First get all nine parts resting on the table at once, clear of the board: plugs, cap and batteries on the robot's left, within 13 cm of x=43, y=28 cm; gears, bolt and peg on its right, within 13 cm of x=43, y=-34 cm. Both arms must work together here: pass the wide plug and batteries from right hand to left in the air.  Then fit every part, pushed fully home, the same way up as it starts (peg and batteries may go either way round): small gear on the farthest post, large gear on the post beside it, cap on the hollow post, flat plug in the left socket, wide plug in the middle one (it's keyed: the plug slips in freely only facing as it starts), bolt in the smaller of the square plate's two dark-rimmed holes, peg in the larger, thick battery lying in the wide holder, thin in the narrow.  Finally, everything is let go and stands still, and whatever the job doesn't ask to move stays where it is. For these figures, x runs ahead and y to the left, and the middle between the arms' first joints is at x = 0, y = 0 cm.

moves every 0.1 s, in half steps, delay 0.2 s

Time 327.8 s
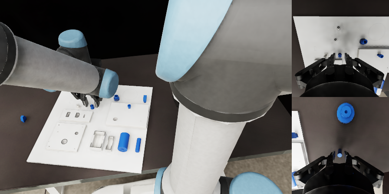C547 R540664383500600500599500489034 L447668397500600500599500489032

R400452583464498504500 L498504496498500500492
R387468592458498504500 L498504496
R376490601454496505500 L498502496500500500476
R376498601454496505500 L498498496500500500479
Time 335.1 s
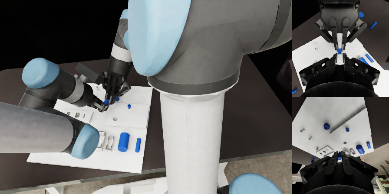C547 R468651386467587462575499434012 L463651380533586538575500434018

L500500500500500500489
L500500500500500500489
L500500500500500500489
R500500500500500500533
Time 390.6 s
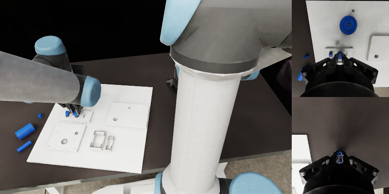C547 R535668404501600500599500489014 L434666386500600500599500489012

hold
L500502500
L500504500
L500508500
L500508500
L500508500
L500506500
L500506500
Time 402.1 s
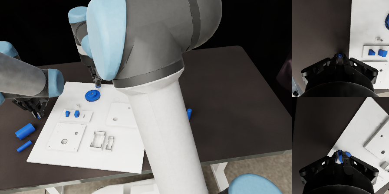C547 R450663422501600500548499412014 L397670387500600500599500489012

R500500500
hold
hold
R502506498
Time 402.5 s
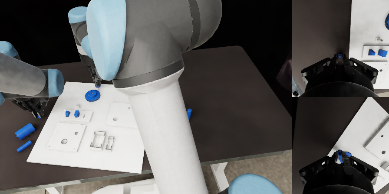C547 R449662423501600500548500412014 L397670387500600500599500489012

R502504500
hold
hold
R500494500502500502490
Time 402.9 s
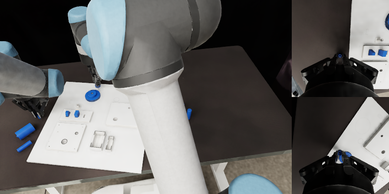C547 R449663422501600499548499412014 L397670387500600500599500489012

R500488500
R500488500
R500490502
R500492502
R500492502
R500492502
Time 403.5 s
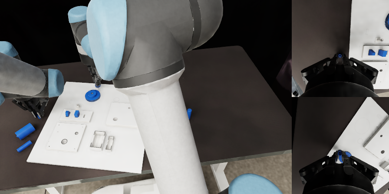C547 R450662422501600500548500412014 L397670387500600500599500489012

R498492502
R498494502
R498496502
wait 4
R498496496
R495492490
R495494492
R497498494
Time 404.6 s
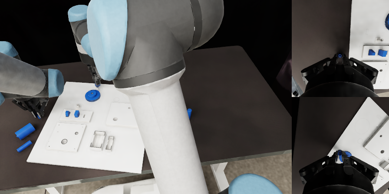C547 R449661422500600500548500412014 L397670387500600500599500489012

R500502496
R500504496
R500504496
R500504498
R500504498
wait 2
R502506498
R502510498
R500510498
R500510500
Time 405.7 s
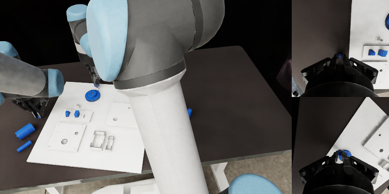C547 R449660421500600500548500412014 L397670387500600500599500489012

R500510500
R500510500
R500510500
R500510500
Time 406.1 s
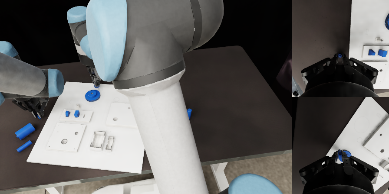C547 R449662421500600500548500412014 L397670387500600500599500489012

R500512500
R500512500
R500510500
R500510500
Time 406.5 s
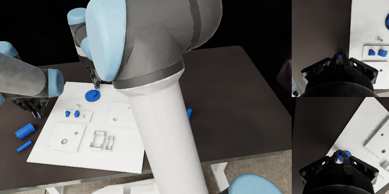C547 R449663421500600500548500412014 L397670387500600500599500489012

R500508500
R500510500
R500508500
R500510500
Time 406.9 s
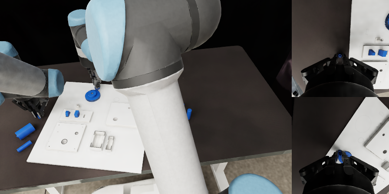C547 R449664421500600500548500412014 L397670387500600500599500489012

R500508500
R500508500
R500506500
R500508500
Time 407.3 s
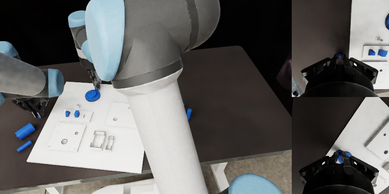C547 R449665421500600500548500412014 L397670387500600500599500489012

R500508500
R500508500
R500506500
R500506500
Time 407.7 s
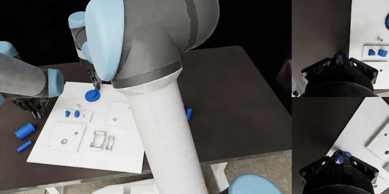C547 R449666421500600500548500412014 L397670387500600500599500489012

R500504500
hold
hold
hold
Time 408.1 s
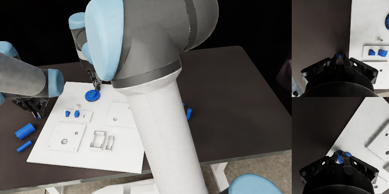C547 R449667421500600500548500412014 L397670387500600500599500489012

R500500500500500500521
R500500500500500500521
R500500500500500500521
R500500500500500500511
R500480500
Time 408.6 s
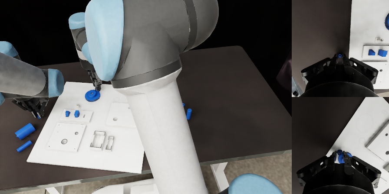C547 R449667421500600500548500412029 L397670387500600500599500489012

R500460500
R531438493500492500500 L500482500
R561430484500482500500 L500462500
R608442471500466500500 L517426506
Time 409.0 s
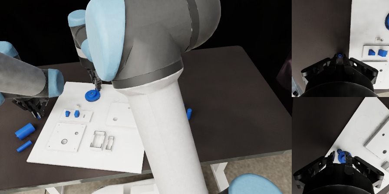C547 R449664421501600500548500412035 L397670387500600500599500489012

R631462464502458500500 L535406512
R651480458502452500500 L583418530
R653482458502452502500 L621446542
R653486458500452500500 L648484551
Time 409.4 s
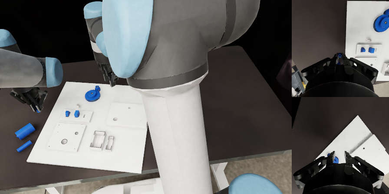C547 R468656415501600500565499424035 L401659387500600499599499489012

R653490458500452500500 L650498551
R653494458502452500500 L617524540
R653498458502452502500 L583538530
R653502458502452502500 L536540516
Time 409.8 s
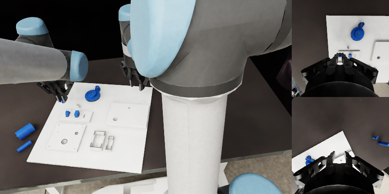C547 R495655407501600499585499447035 L425656395500600499599500489012

R652506456500452500500 L517532510
R641510459502456500500 L502514504
R629514465502460500500 L502506504
R580524480502476500500 L502498502
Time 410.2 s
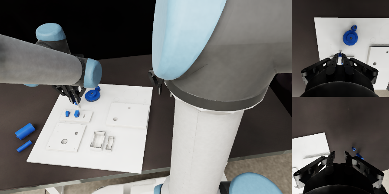C547 R522656399500600500597500474035 L432663397500600500599500489012

R539532492500488500500 L502498502
R506522501 L502496504
R504508500 L502496504
R502496500 L502496504
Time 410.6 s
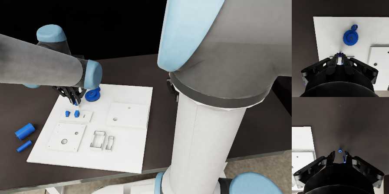C547 R535661395500600500599500488035 L432664397500600499599500489012

L502496502
R502498502
R502498502
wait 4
L500502500
L500504498
L500506498
L500510498
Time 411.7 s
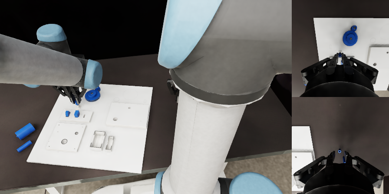C547 R535661395500600500599500488035 L433663398500600500599500489012

L500510498
L500512496
L498510496
L498510496
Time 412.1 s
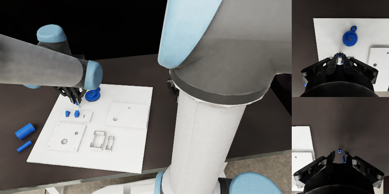C547 R535661395500600500599500488035 L433664398501600501599500489012

L498510496
L500510496
L498508496
L498508496
L498508496
L500508496
L500506498
L500504498
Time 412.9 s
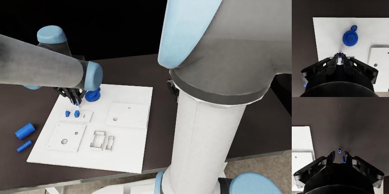C547 R535661395500600500599500488035 L433664397500600501599500489012

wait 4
L500502500
L500504500
L500504500
L500504500
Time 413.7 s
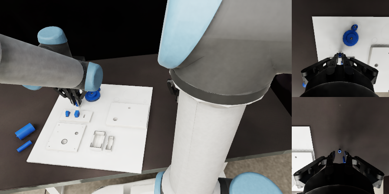C547 R535661395500600500599500488035 L433665397500600500599500489012

hold
L500504500
hold
hold
L500500500
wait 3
R500514500 L500500500500500500515
R498528498 L500500500500500500515
R498538498 L500500500500500500515
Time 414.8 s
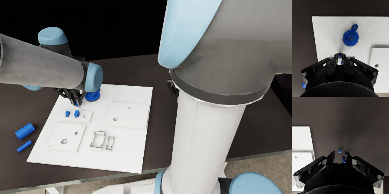C547 R535661395500600500599500488035 L433666397500600500599500489012

R498534496 L500500500500500500506
R500526496500500498494 L500476500
R499518494500500498494 L500454500
R497510494500500500490 L464446460500474500540
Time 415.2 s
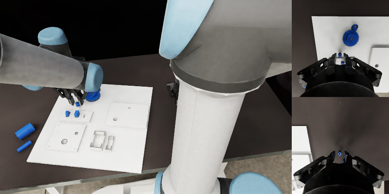C547 R535666396500600501599500488034 L433666397500600500599500489027

R497508494498500500495 L429456421502448500540
R497506494498500500491 L396470386502426500540
R500504496 L393480380502424500529
R498502496500500500477 L389496379500422500518
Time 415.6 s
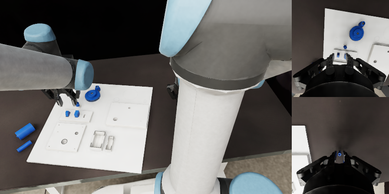C547 R535667395501600501599499488024 L425659388500600500600500508047

R498500498500500500481 L391504377500422500506
R498500498500500500482 L396512386502426500500
R500500498498500500489 L404516391502432500500
R500500500500500500489 L434524428502452500500
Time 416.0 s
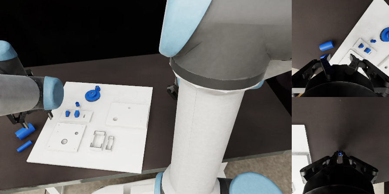C547 R535668395501600501599499488012 L405659366500600499585500553071

R500500500500500500489 L462526460502472500500
L489518491502492500500
L495506494
hold
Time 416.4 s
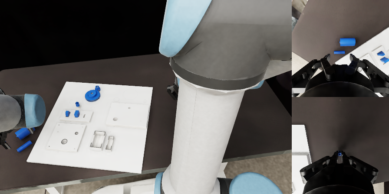C547 R535668395501600501599499488012 L394663354500600500567500574071

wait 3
L500512502
L500528504
L500536502
L500534500
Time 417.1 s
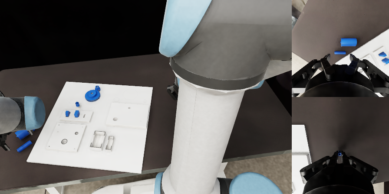C547 R535668395501600501599499488012 L394664354500600500567499575071

L500522500500500500494
L500514500500500500494
L500506500500500500489
L500504500500500500495
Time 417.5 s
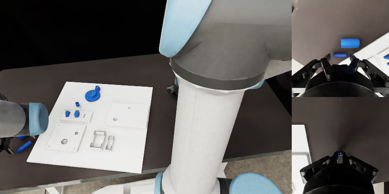C547 R535668395501600501599499488012 L394670354500600500567499575067

L500502500500500500492
hold
L500500500500500500460
L500498500500500500460
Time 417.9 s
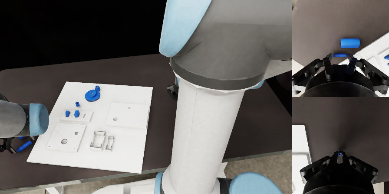C547 R535668395501600501599499488012 L394670354500600501567499575057

L500498500500500500460
L502492498500500500460
L500496500500500500460
L500494500500500500460
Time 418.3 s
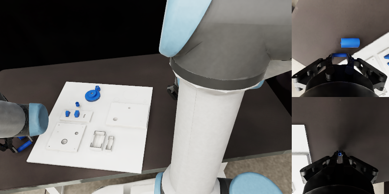C547 R535668395501600501599499488012 L394670354500600500567499575046

hold
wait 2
L500476502
L500454502
L530424503500492500490
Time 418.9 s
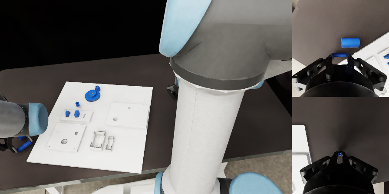C547 R535668395501600501599499488012 L394669353500600500567500575046

L561414504500486500490
L615432504500472500490
L645460505502466500490
L669486505502460500490
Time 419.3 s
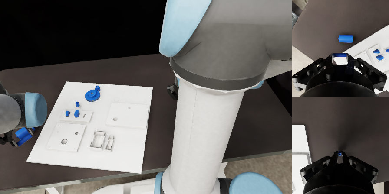C547 R535668395501600501599499488012 L401657353501600500562500578046

L669490505500460500490
L669498503500460500490
L671502502500460500490
L669508503500462500490
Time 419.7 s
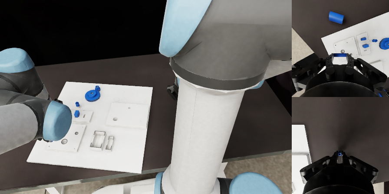C547 R535668395501600501599499488012 L430654354501600500542500591045

L667512503500460500490
L633532502500468500490
L601548502500476500490
L549550503500490500490
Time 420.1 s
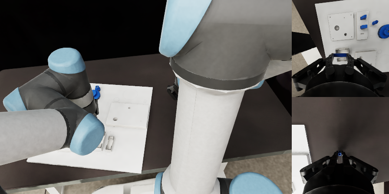C547 R535668395501600501599499488012 L459655355501600500518500598045

L522540502
L500520500
L500510498
hold
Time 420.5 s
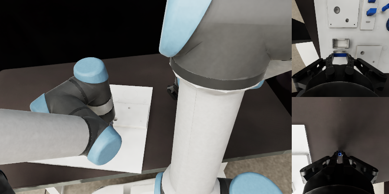C547 R535668395501600501599499488012 L469663355501600500511500599045

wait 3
L498502500
L498504498
L498506498
L498506496
L498504498
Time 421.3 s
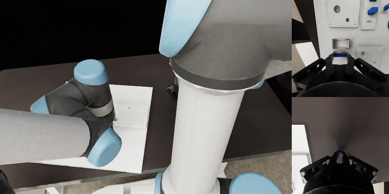C547 R535668395501600501599499488012 L469664355501600500511500599045

L498504500
L500504500
L500504500
L500504500
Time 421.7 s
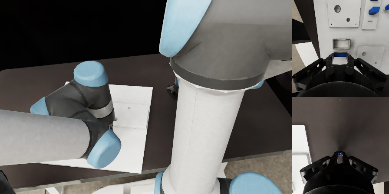C547 R535668395501600501599499488012 L468665355501600500511500599045

L500506502
L500504500
L498504500
L498504500
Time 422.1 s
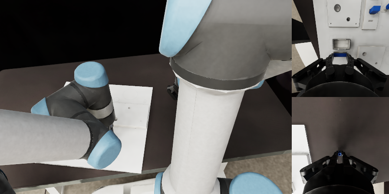C547 R535668395501600501599499488012 L469665355501600500511500599045

L498504500
L498506500
L498506500
L500504500
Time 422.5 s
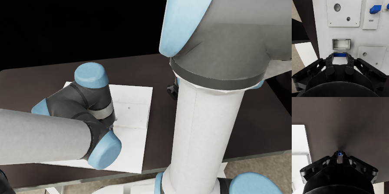C547 R535668395501600501599499488012 L468666355501600500511500599045

L500504500
L500504500
L498506500
L498504500
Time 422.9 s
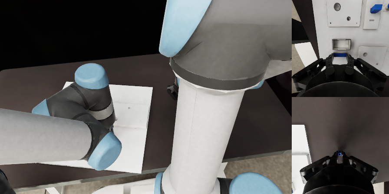C547 R535668395501600501599499488012 L469667355501600500511500599045

L498504500
hold
hold
hold
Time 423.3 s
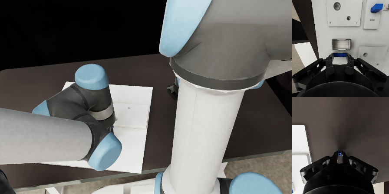C547 R535668395501600501599499488012 L468667355501600500511500599045

hold
L500500500500500502515
L500500500500500502515
L500500500500500502515
L500500500500500500509
L496478500
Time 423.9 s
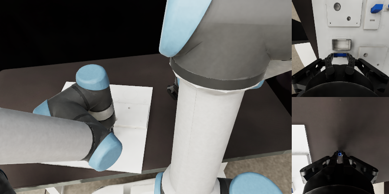C547 R535668395501600501599499488012 L468667355500600500511500599056

L494456501
L437452513500514500519
L386466524500528500519
L339478533500538500516
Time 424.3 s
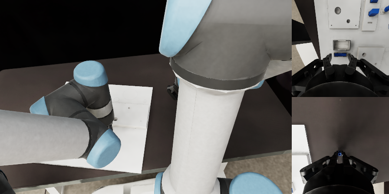C547 R535668395501600501599499488012 L467663355500600500512500599061

L337482533500538500500
L335486533502536498500
L335492533502538498500
L335498533500538500500
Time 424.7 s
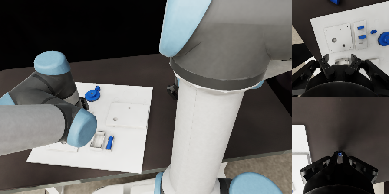C547 R535668395501600501599499488012 L440660360499600500533500594079

L335504533500538500500
L344508532500534500500
L350512530502532500500
L394508523500524500500
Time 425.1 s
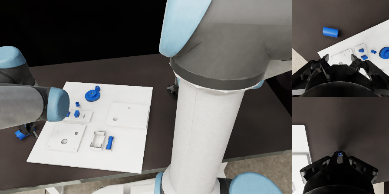C547 R535668395501600501599499488012 L410660365500600500554500584079

L425504518500516500500
L469500509500508500500
L486500505
hold
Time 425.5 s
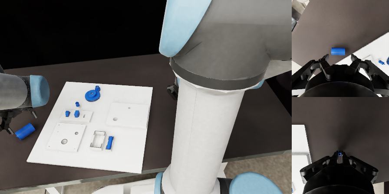C547 R535668395501600501599499488012 L392661368500600500565500576079

hold
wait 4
L496512498
L491526493
L493534493
